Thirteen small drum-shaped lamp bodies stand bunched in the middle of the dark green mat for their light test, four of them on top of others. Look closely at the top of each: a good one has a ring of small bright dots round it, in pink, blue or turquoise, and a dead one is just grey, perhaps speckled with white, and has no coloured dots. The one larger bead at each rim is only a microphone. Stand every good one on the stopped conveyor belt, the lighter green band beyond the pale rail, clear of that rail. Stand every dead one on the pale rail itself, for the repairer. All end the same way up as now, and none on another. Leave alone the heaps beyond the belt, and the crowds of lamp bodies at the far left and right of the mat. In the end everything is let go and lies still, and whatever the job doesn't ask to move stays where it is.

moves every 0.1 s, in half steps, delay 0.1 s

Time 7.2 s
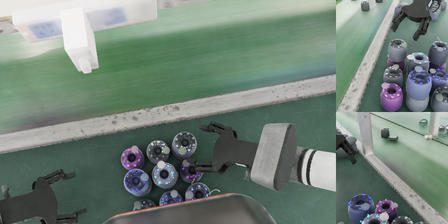C573 R515666284425559530538500593066e585612207 L458666260572564527535500406066e393577198

R492502502502502499500
R493500504
R495500503
Re513496502
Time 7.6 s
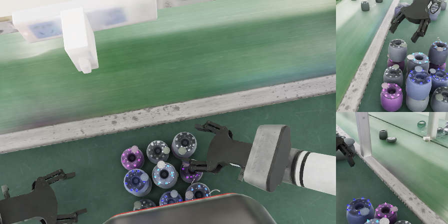C573 R514666284425559531538500592066e587611207 L458666260572564527535500406066e393577198

Re514496502
hold
hold
hold
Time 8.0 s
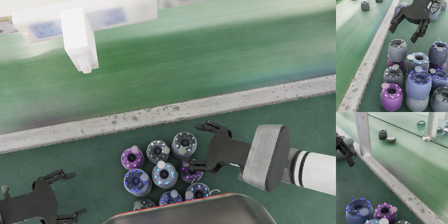C573 R513666284426559531539500592066e588611207 L458666260572564527535500406066e394577198

hold
R492518502 L513500502500496500500
R487536505 L522500504499490498500
R481544507 L529500503501488497500
R481542510e507506521 L528502506501486497500
R484530508e518500522 L531500507501486497500
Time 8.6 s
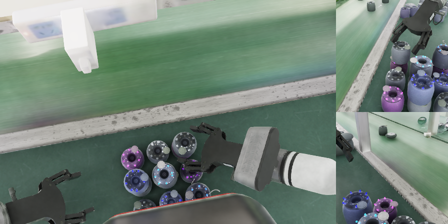C573 R510674285425559531539500592066e586612209 L463666261570564532542500409066e395578195

R495520507 L529498508501486497500
R499510503500502500491 L530498505503486496500
R498502501500502500491 L528500506503484496500
R498500501500500500482e521494509 L531500507501484497500
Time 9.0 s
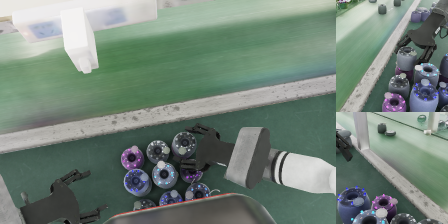C573 R509677286426559531539500592061e588612212 L467666261568562539549500413066e396579192

R500500500500500500482e527492513 L529500508501486497500
R501488515502500499482 L529498508504486498500
R495476530500500500482 L529500508501484497500
R486472541502500499491 L531498507501486497500
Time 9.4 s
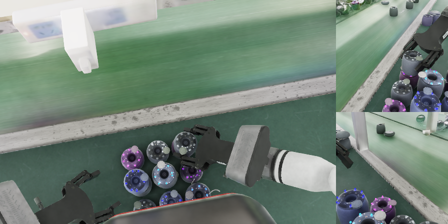C573 R509676288426559532540501592052e591612214 L473666262564561546558500419066e398581188

R485476544502498499491 L525498509504488498500
R482488548503498501491e512506557 L523498509504488498500
R482498552e512504562 L522498507501488497500
R486514546 L519496506501490497500
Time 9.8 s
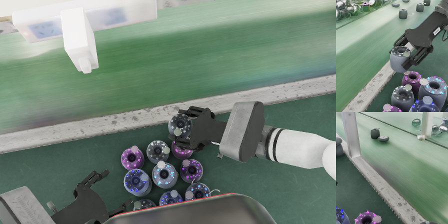C573 R506673298426559532539500592052e591614224 L478667263560560552565500424066e400584186

R488522542 L515496508502492499500
R487534536 L517498507502492499500
R487534532 L520498508502492499500
R491530525e497500538 L518496509501492497500
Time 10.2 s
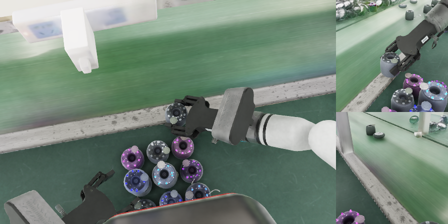C573 R504680305426559531539500592052e589615232 L481667263557560556570500428066e402585186

R492524520e504498534 L514496509503494496500
R498522517 L508496507
R500518513 L506498503e503504501
R498514513 L504498503
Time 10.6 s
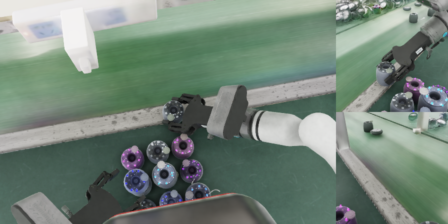C573 R503685307425559531539500592052e588616237 L483667264557559558572499430066e403587185

R498510510 L505496504503498501500
R498508510 L505496504
R499510512e508494520 L504496503
R499510512e508494523 L500498504
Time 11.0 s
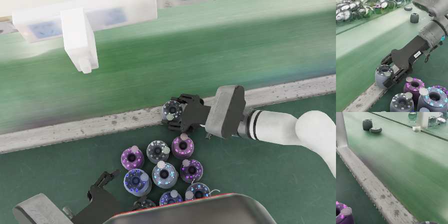C573 R502687308425558531539501592052e587616238 L483667264556559558572500431066e403587185

R506510511 L502498504
R505506509
R503502505
R503502505
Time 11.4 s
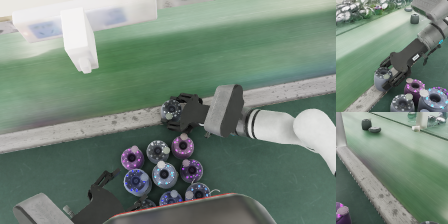C573 R502688309425558531539500592052e587616240 L483666264556558559572500431066e403588185

R503500505
R505502504
R505502504
R504500503
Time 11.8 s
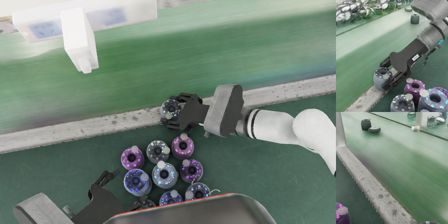C573 R502688309425558532539500592052e587616240 L483666264556558559572500431066e403588185

R504500503
hold
hold
hold
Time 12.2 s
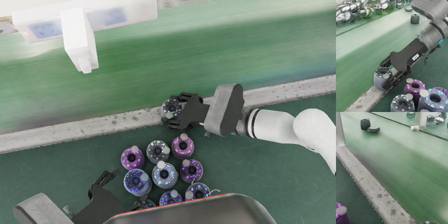C573 R503688309425558532539500592052e587615240 L483666264556558559572500431066e404588185

R500500500500500500514 L505518506e503514510
R500500500500500500514 L510536511e516530510
R500500500500500500511 L516540514
L519540515
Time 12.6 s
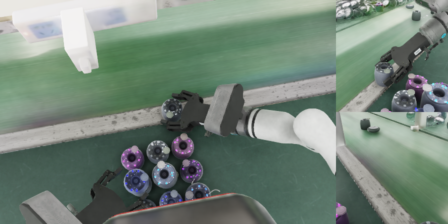C573 R503688309425559532539500592063e588615240 L484672265555559559572501431066e406591186

R507486492 L516530510e522528507
R513472486e537484494 L514518506e507516514
R522468482e544482488 L506508503495496494491
R525468483 L502502504496498497491
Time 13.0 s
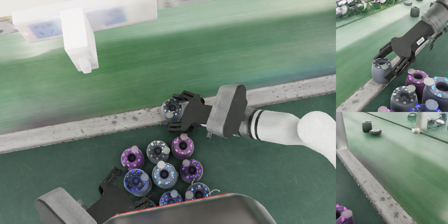C573 R504683307425558532539500592064e592613239 L486677267556559559572501431063e411597185

R523470479 L503498501499500498482
R521472475 L500498500500500500482
R520472474 L490486514500500500482
R519472472 L482472530500502500482
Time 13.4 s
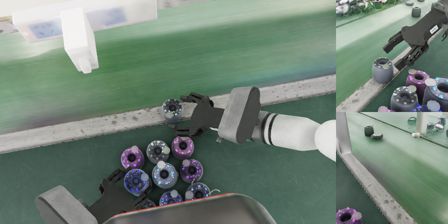C573 R508677303425558532540500592064e599610234 L486676268556559558572500431051e408596189

R518472470 L479470551501500502491
R517474468 L485476558501500502491
R516476467499498498500 L491484565501498502491
R515478465 L495492568e480492592
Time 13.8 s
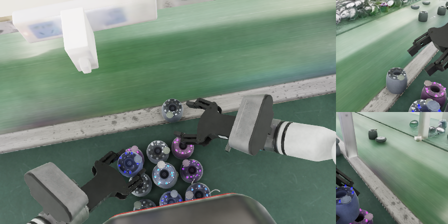C573 R511670297425558532539500592064e603607229 L483672279555559559573500432051e402594202

R515478463499496498500 L500498570502496499490e491498586
R512480462 L501500572
R512482462 L508502568504498503490
R511482460500498500500 L511504569500494500490
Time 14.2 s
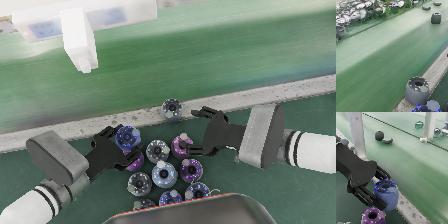C573 R513666291425559530537500593064e607604224 L482672291553559561575500434051e400593216

R513484460500496500500 L510508567499494498490e521516545
R510484459 L508510568502494499490e525520539
R509486457498498501500e506484463 L511512564500492496490
R509488457498496501500 L514512565502496499490
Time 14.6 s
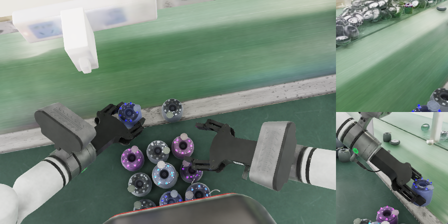C573 R514662282424558529535499594064e609600217 L482676306549559564579501439051e405596227

R512492458 L513514563499496498490
R511492456497498499500 L513516563499494498490
R510496454497498499500 L510518558
R509498457500496500500 L513518550501496497490
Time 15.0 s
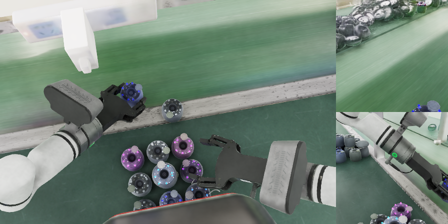C573 R516661273424559526532499595064e611595211 L483680319546559566582501442051e411600234

R512504453 L512522545
R512508453498498501500 L514524540501498497490
R512510458 L512522532501498497490
R508512469 L513520520
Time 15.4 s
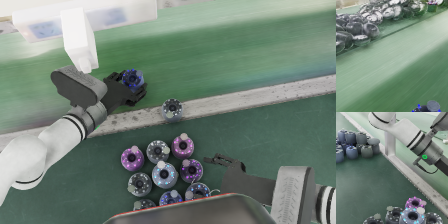C573 R518662265423558525530499595064e611591205 L483684327545559567583501444051e418604236

R505514475 L509518513499498498490
R504512482 L509516509
R502508486498500501500 L509512509
R501506488 L505508506
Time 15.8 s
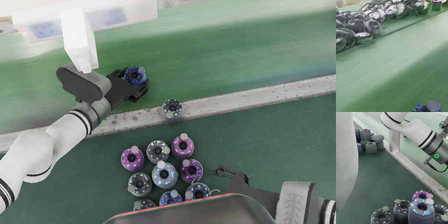C573 R519664260423559524530499596064e610589201 L483688331544559568584501445051e424608236

R502506490 L505508506
R501508488 L505510506
R499508489e485504485 L507512505
R498506492 L508508503
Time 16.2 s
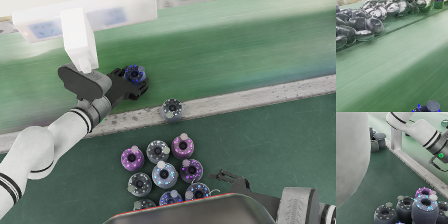C573 R520666258423559524529500596064e609589200 L483690332544559568584501445051e427610236

L504504500
L506500499
L504500498
L504500498
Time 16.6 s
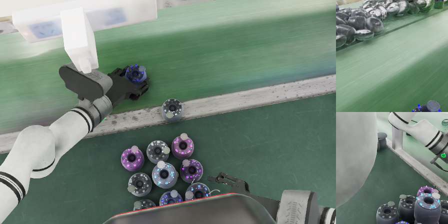C573 R520666258423559524529500596064e608590199 L483691332544559568584500445051e429611236

L504500498
L504500498
L504500498
L504500498
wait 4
R494518501 L502500499500500500515
R486536503 L502500499500500500515
R479542507 L498500501500498500511
R478542509 L493500504
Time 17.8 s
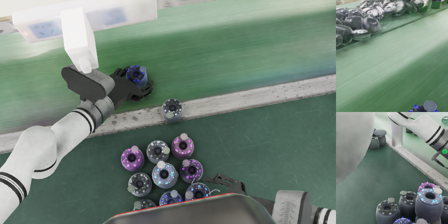C573 R518672258423559524530500595064e606593200 L485691332545559568583500445064e428611235

R483532507 L486488491
R487518505 L482478478
R490506503500500500491 L468474474
R494502501500498500491 L466474473
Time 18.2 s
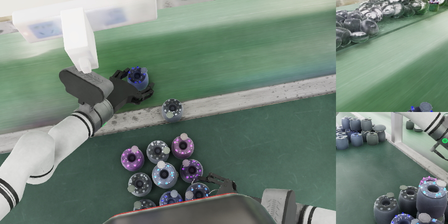C573 R516677259423559524530501595062e603597201 L484687328545558568583499445064e422608234

R498500501503498501482 L474472471
R500500500500500500482 L475472470499500503500
R501484520498502501482 L478470471
R500470538502502499482 L479470473
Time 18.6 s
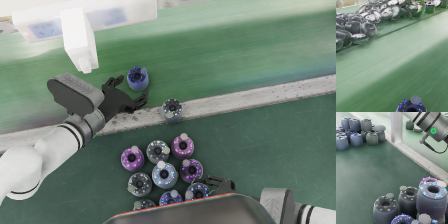C573 R515676260423559524530501595051e604598203 L481681321546559567583499444064e413602233

R500466556504502498491 L484470470501500502500
R498468562502502499491 L487472466501502502500
R496474570502504499491 L487474466
R493478569504506498490e493524535 L491476466501500502500
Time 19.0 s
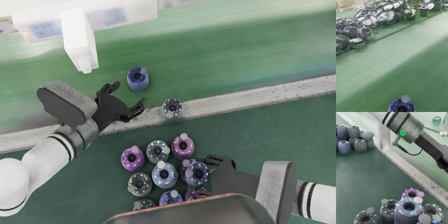C573 R515670271424559526534501594051e606599209 L481676314547558566582500443064e407597231

R490484571504506500490e486528534 L493476465501502502500
R485486571503506501490 L494476463
R486490573501506502490 L494478463498502501500
R485490571503506501490 L497480463
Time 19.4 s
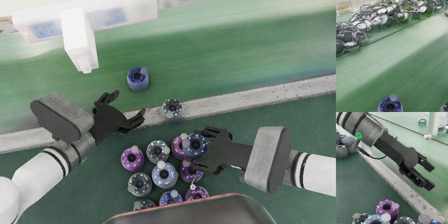C573 R514668285425559531539501592051e604604216 L482670307548558566581500441064e403593228

R485494571502508499490 L497480463501502502500
R483496572502508499490 L500480462e486492469
R484500574502508499490 L500482462499502503500
R483502572501508502490 L502484461
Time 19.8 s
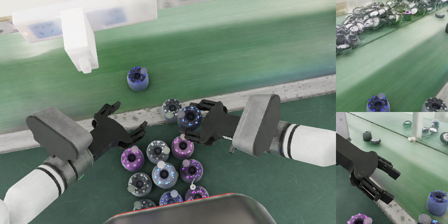C573 R512667302428559536545500589051e600609227 L483665298550558564579500439064e400591223

R481506571501508502490 L504486460500502500500e492498468
R481508571501510502490e461522543 L506488461e495502460
R478510570503510501490e459520542 L508490460500502500500
R476516567500508500490 L510490459
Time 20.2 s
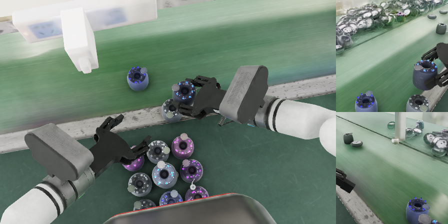C573 R509669314431559541551500586051e595613235 L486662290551558563578500437064e398590218

R474522563500508500490 L510494459499502503500
R474526563501508502490 L511494460
R474532550501508502490 L513498460e509514448
R477530542501506502490 L514502459500502500500e513518439
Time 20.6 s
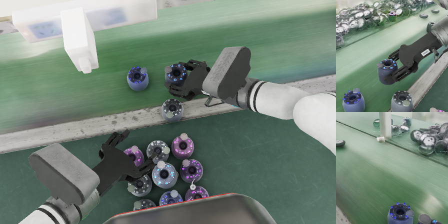C573 R506676326434560545556500583051e588615244 L488661282552559562576501435064e399591213

R476536531501504502490e478498536 L522506455
R478534527e483496536 L522508459
R482530518500504500490 L523508463
R485524515 L517510476
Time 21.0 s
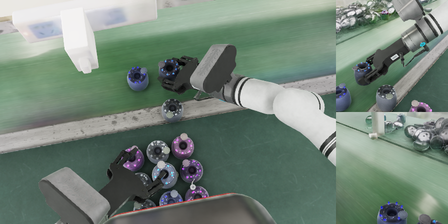C573 R502684333435559548559499581051e582615250 L493662272553558561576500435064e402595202

R485522506 L513512482e523514458
R489516508 L510512486e522512459
R490510507e495496516 L509510486
R491508505499502503490e499494516 L505508493498500501500
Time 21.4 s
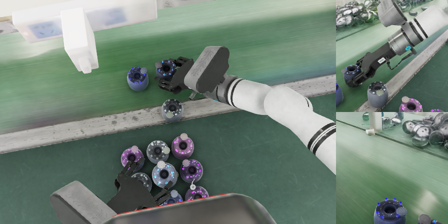C573 R500688334435559548559500581051e579615252 L496664269553559562576500435064e406597196

R496510505 L505508493
R499510507 L506508495e516506471
R493510504 L507510492e522508464
R492508502 L505508493
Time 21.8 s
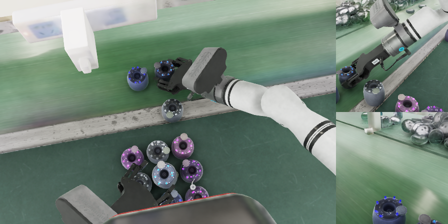C573 R499690335436559548560499580051e577615254 L497666267553559561575501434064e408598193

R493504499 L503504496
R496498500
Re507496505
hold
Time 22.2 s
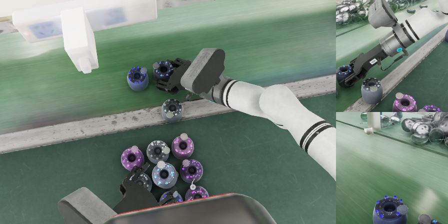C573 R498691334435559548560500580051e576615254 L498666267553559561576500434064e409599191

R502498504
hold
hold
hold
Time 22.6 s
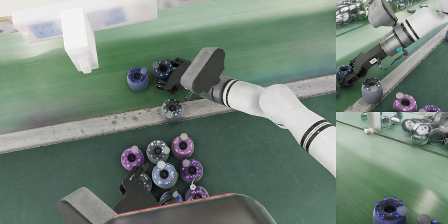C573 R499691335435559548560500580051e577615255 L498666267553559561576500435064e409599191

hold
hold
hold
R500500500500502500515 L505518506
